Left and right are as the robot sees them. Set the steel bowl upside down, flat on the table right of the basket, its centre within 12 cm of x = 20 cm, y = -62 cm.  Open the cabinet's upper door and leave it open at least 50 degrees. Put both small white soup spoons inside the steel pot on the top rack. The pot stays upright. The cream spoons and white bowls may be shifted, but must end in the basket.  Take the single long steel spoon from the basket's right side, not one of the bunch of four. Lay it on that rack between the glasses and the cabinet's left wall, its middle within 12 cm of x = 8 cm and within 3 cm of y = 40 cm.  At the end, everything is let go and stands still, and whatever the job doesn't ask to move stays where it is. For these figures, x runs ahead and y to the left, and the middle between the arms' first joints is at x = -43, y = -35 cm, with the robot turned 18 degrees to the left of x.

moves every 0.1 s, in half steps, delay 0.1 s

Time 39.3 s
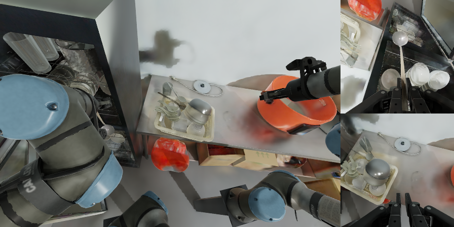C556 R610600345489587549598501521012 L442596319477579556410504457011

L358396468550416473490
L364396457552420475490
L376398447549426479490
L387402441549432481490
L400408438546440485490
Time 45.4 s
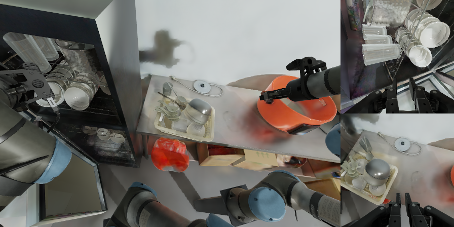C556 R610600345489587549598501521012 L396578324449550570522586454026

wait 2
L531494490497502504500
L601480465489508512500
L665470439484516521500
L655476439486516520500
L582490465494508511500
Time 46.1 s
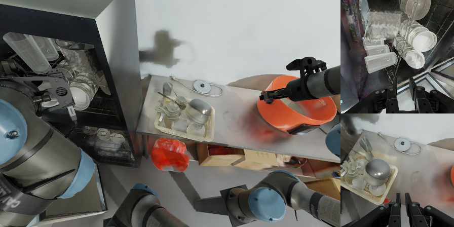C556 R610600345489587549598501521012 L414575317449550569513585448026

L522498490
hold
hold
hold
R490510510497496495500
R464540538492484480500
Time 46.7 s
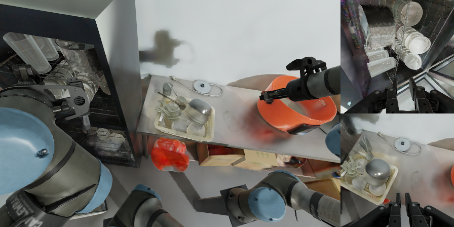C556 R610601345489587549598500521012 L421574315449550570509584446026

R427582571485466460500
R390620593478450445500
R363646595476440434500
R351656583475434430500
R355650561479436433500
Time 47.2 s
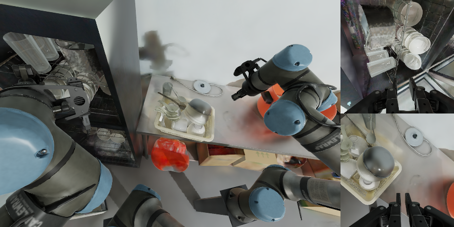C556 R589623361509593536581473552012 L421574315449550570509584446026

R380626540482446446500
R419584519491464464500
R464538507495482483500
R489508502499496496500
hold
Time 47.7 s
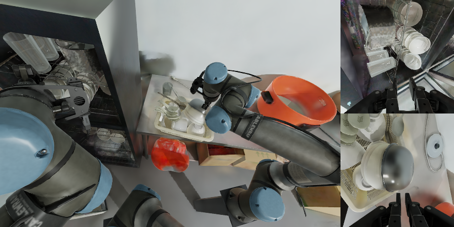C556 R569644368528590532548458577012 L421574315449550570509584446026

hold
hold
hold
R490506498507500497500
R482514498513498494500
R474520497518498491500
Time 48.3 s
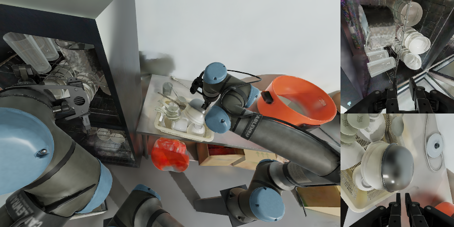C556 R568645368529590534548456576012 L421574315449550570509584446026

R478518498516498493500
R478518496516500493500
R478522496516500493500
R474522497516500491500
R476520497516500493500
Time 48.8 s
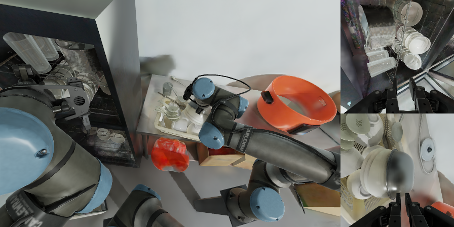C556 R563649367534583545545444569012 L421574315449550570509584446026

R478518498516498493500
R480518496516498493500
R478518496514498492500
R480518496514500492500
R484514497509500494500
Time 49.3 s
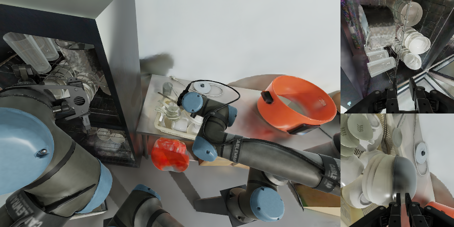C556 R558653367538575554541434563012 L421574315449550570509584446026

R492516498509500496500
R498516500507500497500
R500518502507500497500
R500516502505500497500
R500516502505498497500
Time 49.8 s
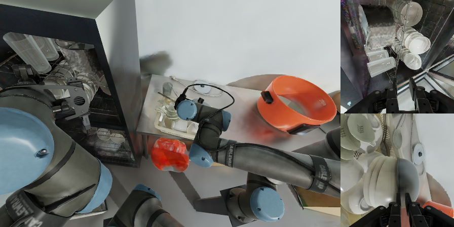C556 R557656367540571558540429559012 L421574315449550570509584446026

R502514500505498497500
R500510500
R502508500
R502508502
R503508505
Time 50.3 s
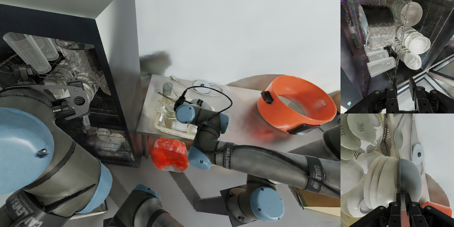C556 R557659367541568561538427557012 L421574315449550570509584446026

R503508505
R503506505
R504506503
R504506503
R504506503
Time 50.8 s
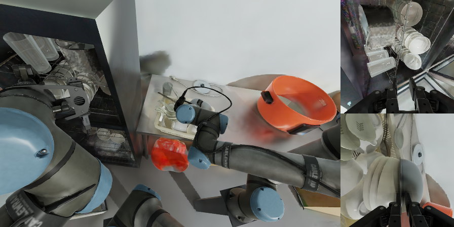C556 R557660368541568561538427557012 L421574315449550570509584446026

R504506503
R506504503
R506504503
R505504505
R503506505
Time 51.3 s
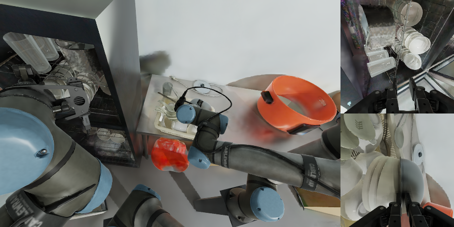C556 R558661369541568561538427557012 L421574315449550570509584446026

R504506503
R504504503
R504504503
R504504503
R504504501
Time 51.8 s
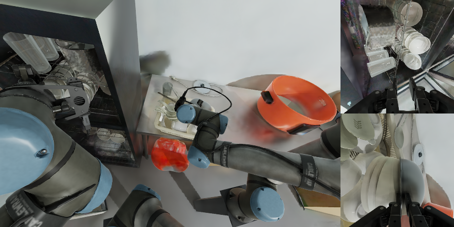C556 R558661369540568561538427557012 L421574315449550570509584446026

R504504501
R504504501500500498488
R502502500500502500488
R502502498500502500488
hold
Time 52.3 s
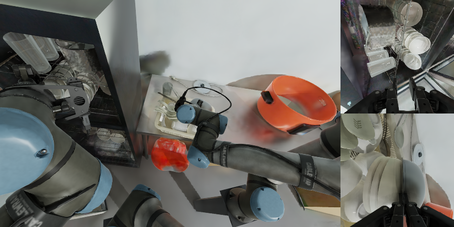C556 R559662370541568561538427557003 L421574315449550570509584446026

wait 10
R503496505
R505492507498500502497
R509484514493500503497
R513478519493500507497
R511482514495500505497
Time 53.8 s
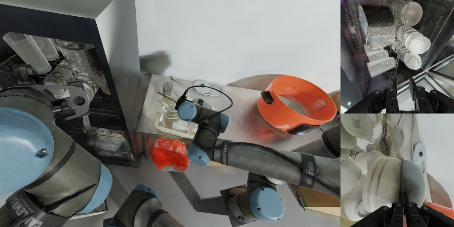C556 R559661371540570559539429559003 L421574315449550570509584446026

R513482515495500505497
R515480515493500505497
R519474520488500508497
R513482515493500507497
R513482515493500507497
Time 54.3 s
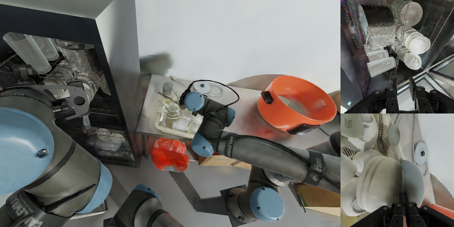C556 R563657373537576554542435563003 L421574315449550570509584446026

R517482516491500506497
R523478519486500509497
R517482516490500508497
R518482514490500508497
R517480516488502508497
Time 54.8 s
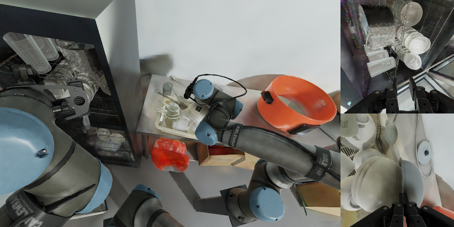C556 R566654376532582548545443568003 L421574315449550570509584446026

R521474518486502509497
R517478516488500508497
R517480516490500508497
R517480516488500508497
R521476516488500508497
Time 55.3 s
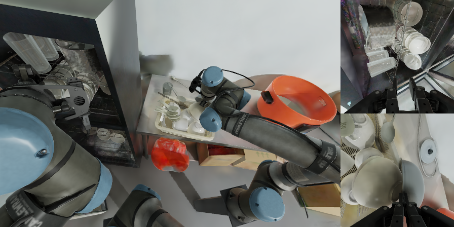C556 R570649379526588539549453573003 L421574315449550570509584446026

R520478514488500508497
R520478514491500506497
R518476514491500506497
R520474514491500506497
R518474514493500507497
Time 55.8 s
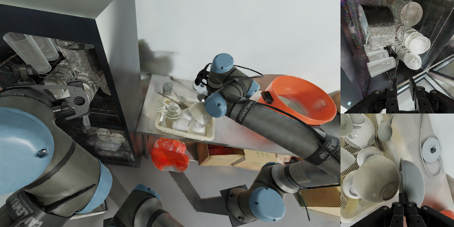C556 R573645381522592532551461577003 L421574315449550570509584446026

R518474512493502505497
R518472510
R519472508495500503497
R519472508
R513478507
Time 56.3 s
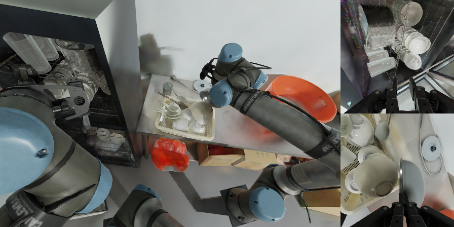C556 R577639383519595527553467579003 L421574315449550570509584446026

R515476505500502502497
R515474505
R522468504498500502497
R520468504
R520470504
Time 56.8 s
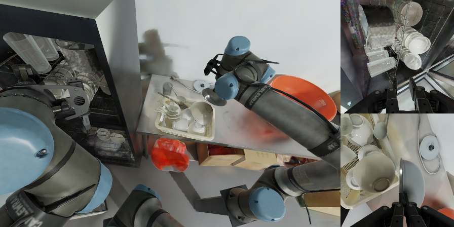C556 R580634384517595525553470579003 L421574315449550570509584446026

R512480502
R506490503
R502496502
R502498502
R502498502
R502498502
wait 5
R502502502
R503506507502500502497
R506516513505498505497
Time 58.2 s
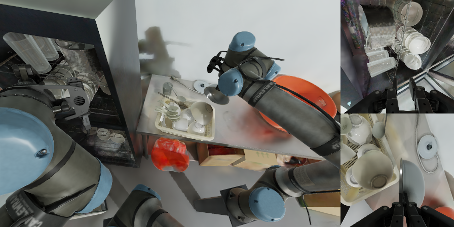C556 R582631385517595525553470579003 L421574315449550570509584446026

R509526518509496506497
R514534523513496507497
R519536526515496509497
R525538529518494510497
R527540528520492510497
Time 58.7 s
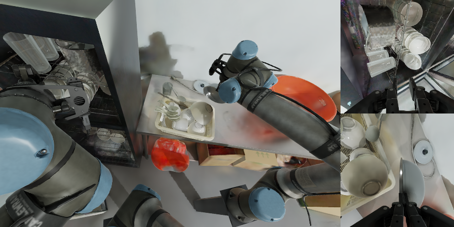C556 R585637390511593534553466578003 L421574315449550570509584446026

R532540525523492509497
R540538522525494509497
R544534515525494507497
R549530510527494505497
R551526502527492505497
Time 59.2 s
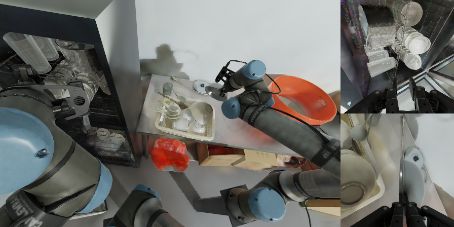C556 R593645395502586552551455573003 L421574315449550570509584446026

R555522499528494503497
R555518490526494503497
R552514486526496501497
R551510479524496501497
R545506478522496500497
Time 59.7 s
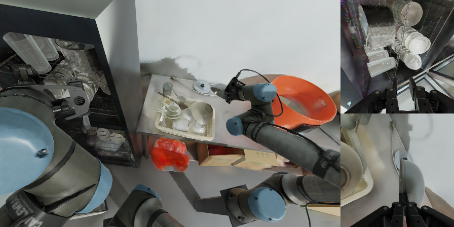C556 R605649394498573569549441564003 L421574315449550570509584446026

R543504478518498500497
R535502478515498499497
R526502483510500500497
R516500489506500499497
R505500493
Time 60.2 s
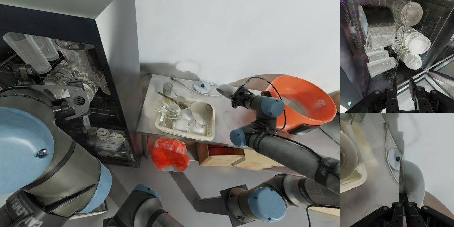C556 R613649390497564577548433557003 L421574315449550570509584446026

R501502496
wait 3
R500504500
R499512504500496498497
R502524509503494496497
R506536511505492495497
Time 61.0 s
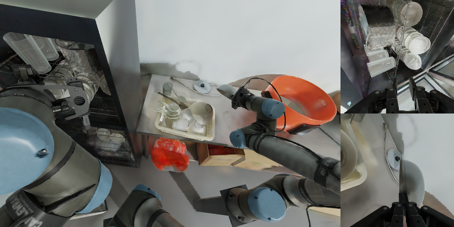C556 R614650390496562578547432556003 L421574315449550570509584446026

R511546514505490493497
R513556515508488491497
R518564512508486489497
R519570506511486488497
R524572501511484486497
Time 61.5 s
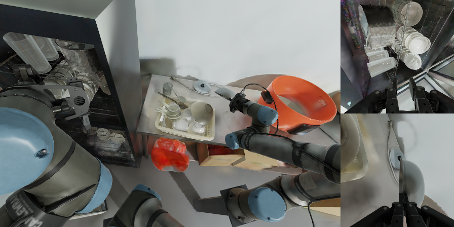C556 R616662393493558581538426556003 L421574315449550570509584446026

R528574493511484484497
R532572484512484482497
R531568476514484482497
R532564470514484480497
R534558464514486480497
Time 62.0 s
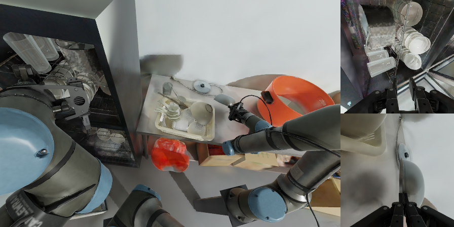C556 R622677390490551586521417552003 L421574315449550570509584446026

R533550458514486480497
R529542455514488482497
R527536454512488482497
R523528456511490484497
R522522460509492485497
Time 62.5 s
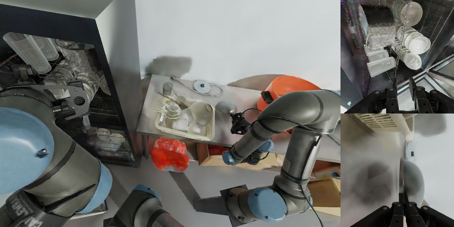C556 R629687381487543589503410544003 L421574315449550570509584446026

R515516466508494489497
R511512474506496491497
R507506483505496495497
R505502493
hold
